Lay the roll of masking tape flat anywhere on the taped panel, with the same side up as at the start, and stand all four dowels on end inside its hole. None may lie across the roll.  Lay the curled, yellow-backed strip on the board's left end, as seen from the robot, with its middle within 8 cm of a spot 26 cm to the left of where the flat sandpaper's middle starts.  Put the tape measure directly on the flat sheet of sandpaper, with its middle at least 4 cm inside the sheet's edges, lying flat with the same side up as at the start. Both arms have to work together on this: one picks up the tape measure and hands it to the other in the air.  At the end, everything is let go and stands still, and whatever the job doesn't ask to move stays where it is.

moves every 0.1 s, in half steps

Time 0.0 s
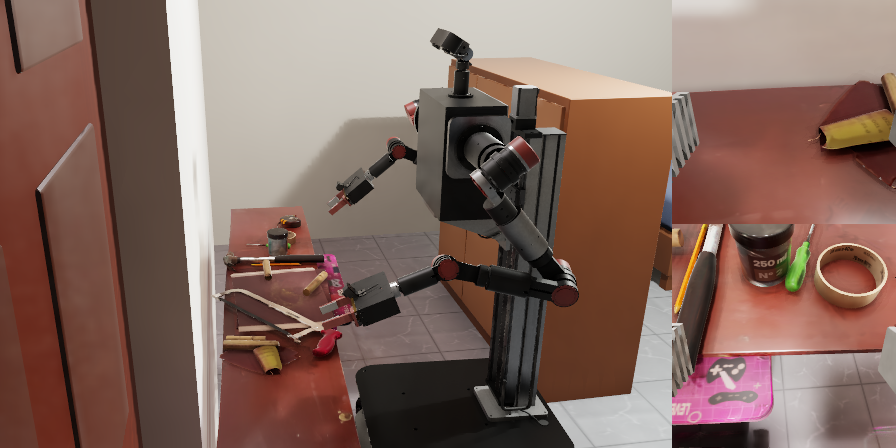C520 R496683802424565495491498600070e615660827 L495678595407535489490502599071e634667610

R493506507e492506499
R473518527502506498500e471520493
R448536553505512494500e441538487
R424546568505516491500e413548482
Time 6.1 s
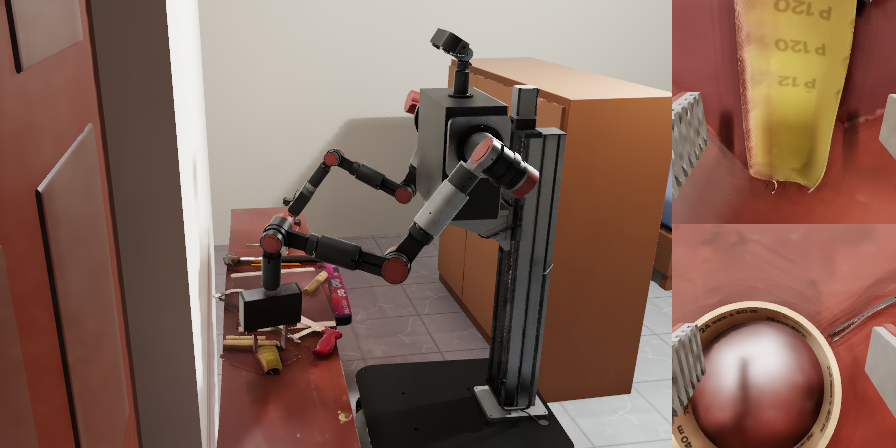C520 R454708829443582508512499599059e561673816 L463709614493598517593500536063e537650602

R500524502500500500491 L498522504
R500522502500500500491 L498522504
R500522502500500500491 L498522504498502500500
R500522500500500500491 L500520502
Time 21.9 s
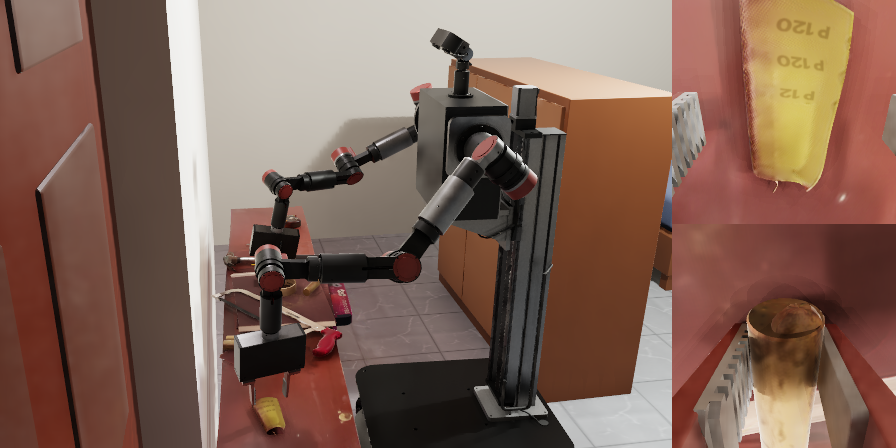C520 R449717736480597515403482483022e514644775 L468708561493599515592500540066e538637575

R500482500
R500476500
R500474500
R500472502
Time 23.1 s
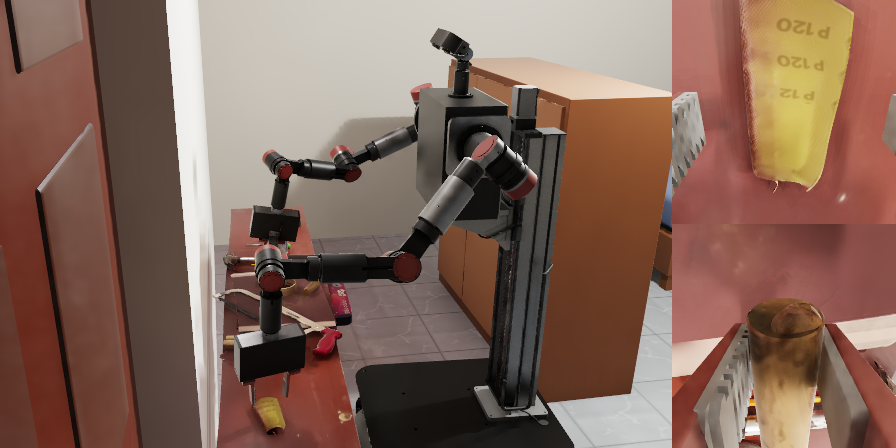C520 R450702736480597515403483483022e512641775 L468708561493599515592500540066e538637575

Re505502491
Re507502491
hold
hold
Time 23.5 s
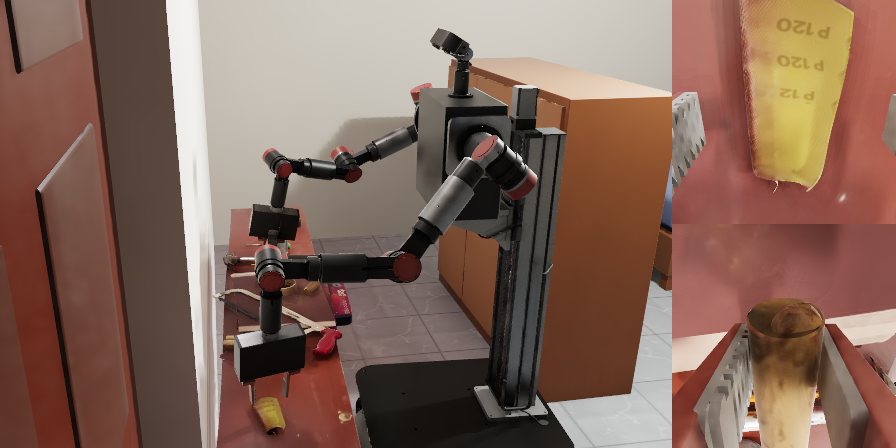C520 R449701736480597515403482483022e513642775 L468708561493599515592500540066e538637575

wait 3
R496500500500502502490e500500500
R490500501499506508490e504508504
R479500504496512516490e509518513
R471498507491518523490e514528522
R469494509487524529490e519536528
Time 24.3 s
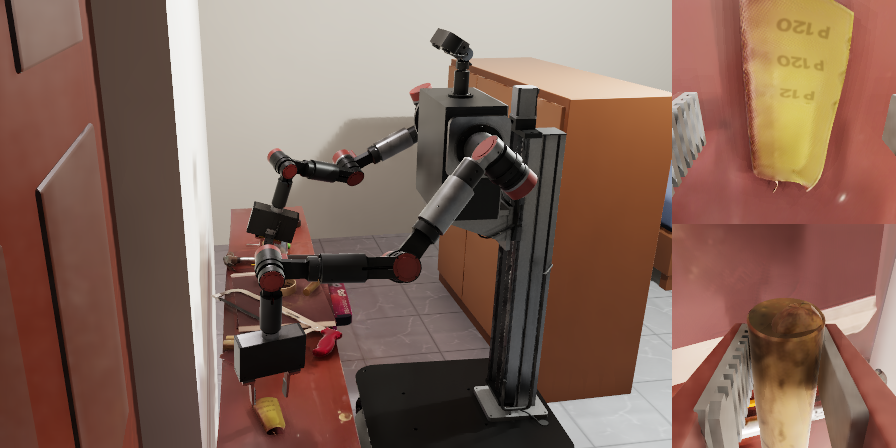C520 R444700736468594512405468495022e515646777 L468708561493599515592500540066e538637575

R467492508484526534490e524540535
R469486507482526538490e528542537
R475478503475526540490e532544540
R484472498471524539490e537544542
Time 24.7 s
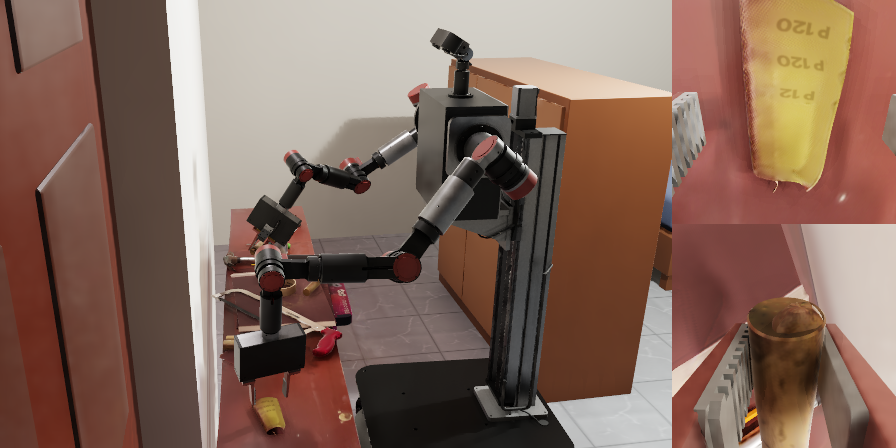C520 R438696736444582506420444521022e521655785 L468708561493599515592500540066e538637575

R494466495467522539490e539544545
R507458491464520538490e543542547
R517454490462516534490e545540545
R526452485460512530490e546534541
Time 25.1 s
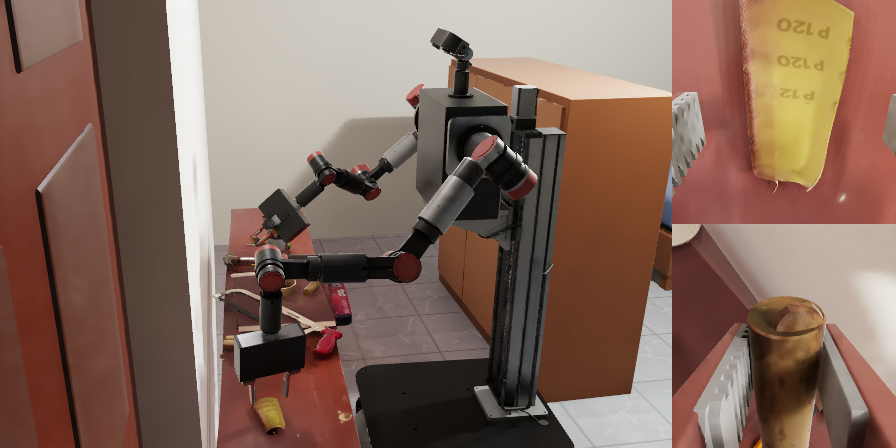C520 R440686734423564494442435549022e530663795 L468708561493599515592500540066e538637575

R534452484461508528490e544530541
R540452482465504522490e540524537
R542456483470502517490e537520530
R536464486472502513490e531514526
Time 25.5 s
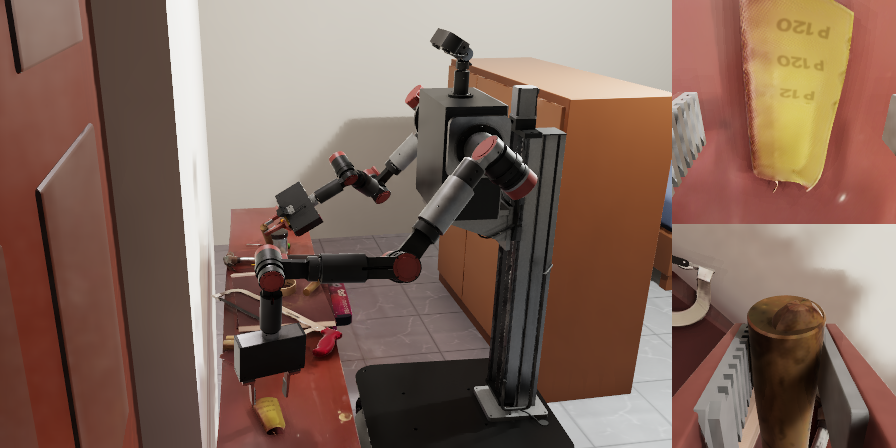C520 R448675730414548482454442568022e538668802 L468708561493599515592500540066e538637575

R529472491479500510490e524510521
R517484496489500505490e515506512
R506496499e506502505
hold
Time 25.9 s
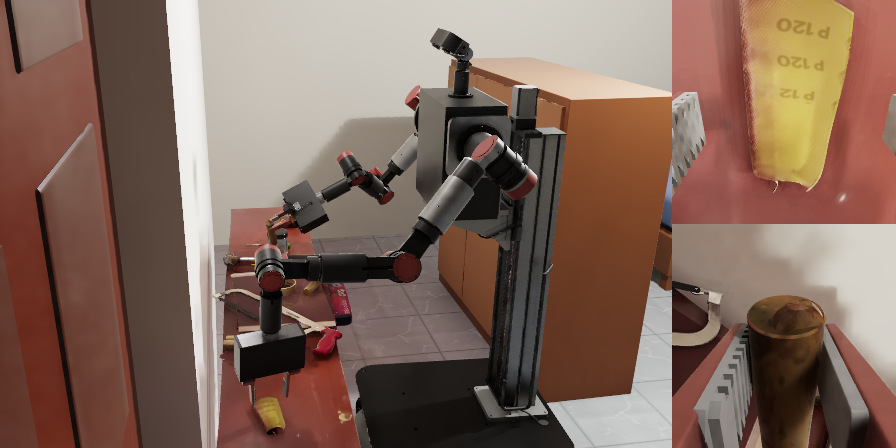C520 R451673729412544479456446572022e541670804 L468708561493599515592500540066e538637575

hold
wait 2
R498500500498500502490e502500504
R496500498490500503490e507502513
R497502494481500506490e512504519
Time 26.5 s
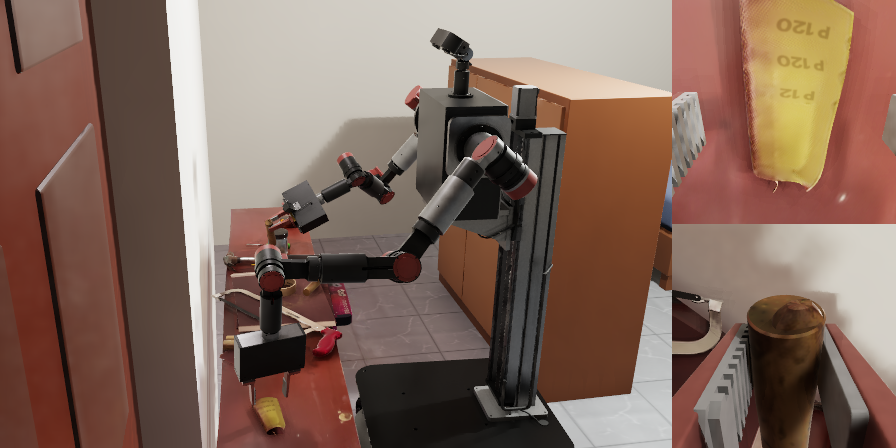C520 R451672728412540477457450575022e542670806 L468708561493599515592500540066e538637575

R495506489473500507490e517504528
R497510488469498507490e519504532
R504512484465496506490e522504539
R512514481461492504490e526504541
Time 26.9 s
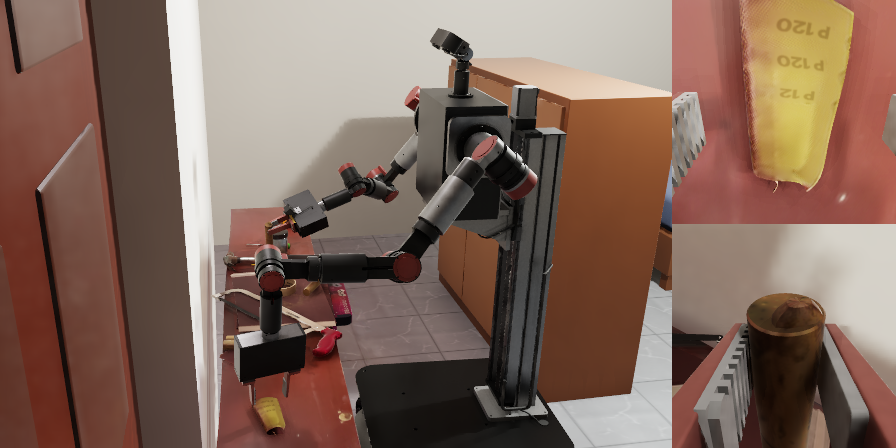C520 R451674724411529466457469585022e546671813 L468708561493599515592500540066e538637575

R520516480462488502490e528502541
R526520481464488500490e526500539
R532522483468488496490e524500535
R532520485474486495490e521498531
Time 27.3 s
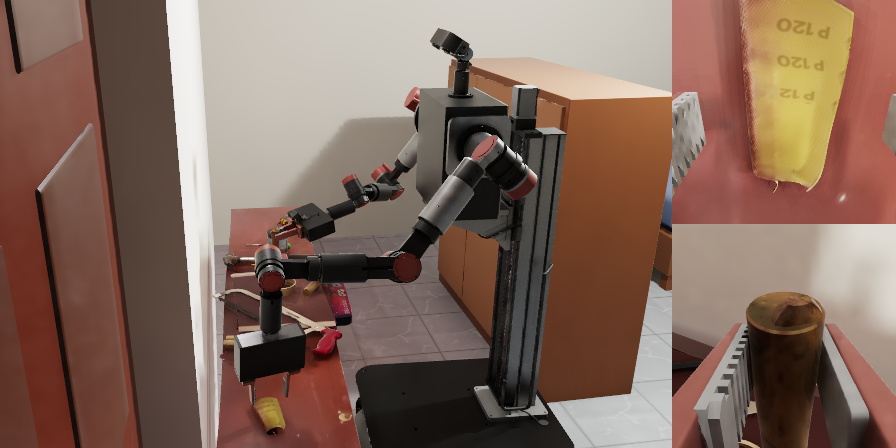C520 R457678720415519451449492586022e551671820 L468708561493599515592500540066e538637575

R525518489480488496490e515498524
R517512494490494497490e509498513
R506504497e502500504
hold
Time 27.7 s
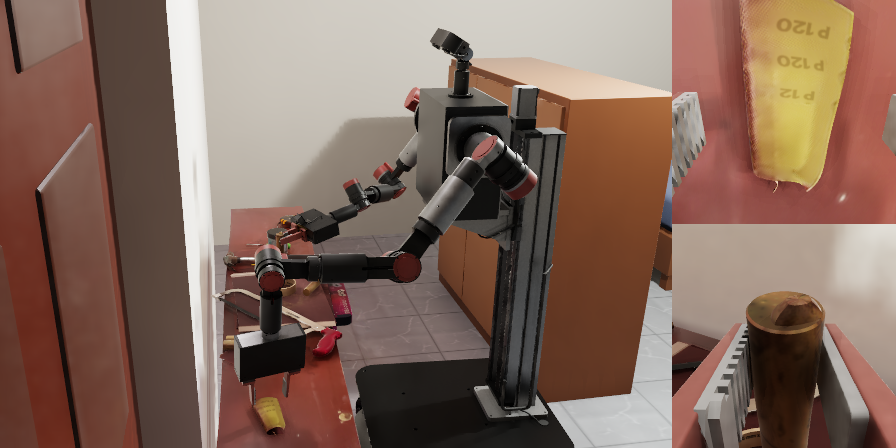C520 R459680719417517447446499584022e553671823 L468708561493599515592500540066e538637575

hold
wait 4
R498504498500500500507
R494508495
R491516493
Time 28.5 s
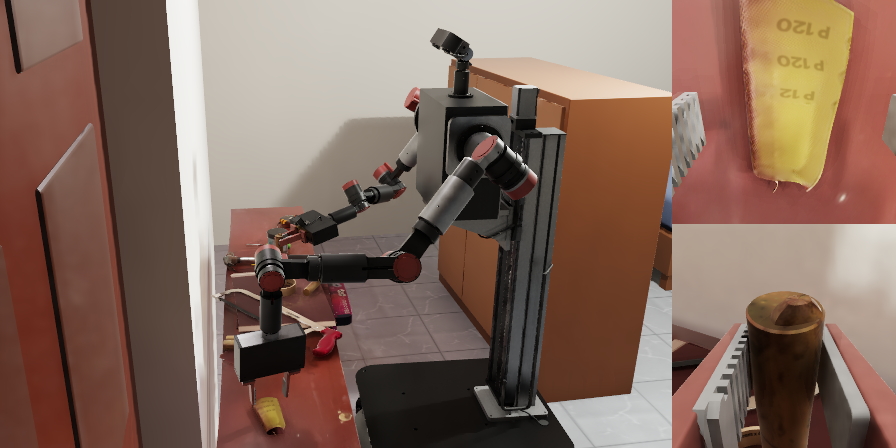C520 R458682719417518447446498584022e553671823 L468708561493599515592500540066e538637575

R489520491
R492522495
R496524498
R498524502
